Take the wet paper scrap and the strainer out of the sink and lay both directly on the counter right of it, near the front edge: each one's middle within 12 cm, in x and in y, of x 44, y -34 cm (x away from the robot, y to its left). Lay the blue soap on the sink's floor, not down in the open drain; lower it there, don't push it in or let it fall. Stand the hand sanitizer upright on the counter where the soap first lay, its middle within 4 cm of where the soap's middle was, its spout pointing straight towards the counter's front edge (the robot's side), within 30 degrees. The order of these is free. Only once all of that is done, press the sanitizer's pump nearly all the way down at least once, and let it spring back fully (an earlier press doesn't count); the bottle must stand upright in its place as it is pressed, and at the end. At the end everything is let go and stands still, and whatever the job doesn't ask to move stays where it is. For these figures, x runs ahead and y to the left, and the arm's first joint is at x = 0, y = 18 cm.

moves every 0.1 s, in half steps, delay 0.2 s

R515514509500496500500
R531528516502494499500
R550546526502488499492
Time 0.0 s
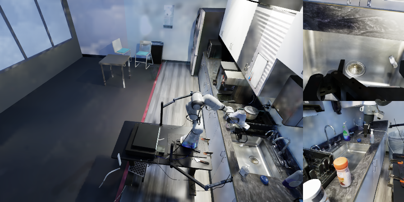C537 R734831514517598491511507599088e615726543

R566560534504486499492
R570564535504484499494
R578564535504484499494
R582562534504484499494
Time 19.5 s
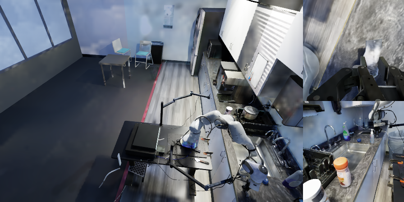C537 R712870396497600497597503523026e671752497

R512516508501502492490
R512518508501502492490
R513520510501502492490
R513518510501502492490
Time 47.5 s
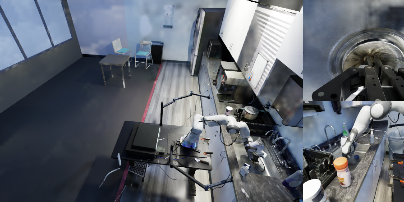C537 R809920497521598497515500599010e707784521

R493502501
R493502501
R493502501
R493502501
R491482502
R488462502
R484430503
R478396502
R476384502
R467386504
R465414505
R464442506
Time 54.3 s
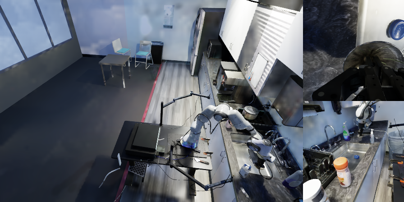C537 R762854442519598494517502599010e667739514

R485500440505498496491
R482502437505498496491
R481502433505498496491
R478502425505498496491
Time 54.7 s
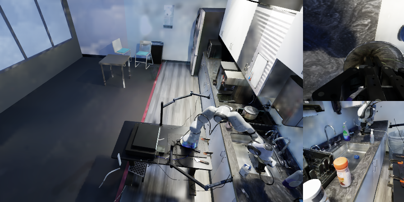C537 R758854432519598494516503599010e668741510

R483502439505498496491
R479506437505498496491
R478508435506498495491
R473510426505498493491
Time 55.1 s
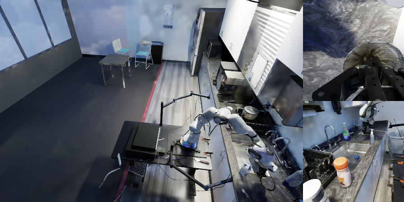C537 R753854421518598494516503599010e668743505

R480508441505498493491
R476510439503498495491
R475510438503496495491
R470512429503496495491
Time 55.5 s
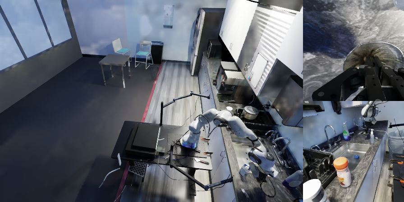C537 R746856410518598495516502599010e667746500

R477510444505498493491
R483530451505498493491
R491544464505498493491
R497552471503498495491
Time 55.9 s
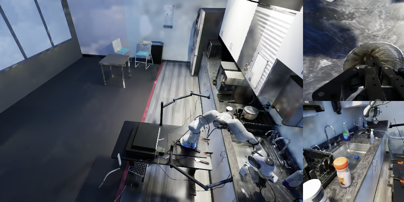C537 R741858401518598495516502599010e667750496

R502554480503498495491
R510548487502498493491
R512538490501498492491
R515530493500500490491
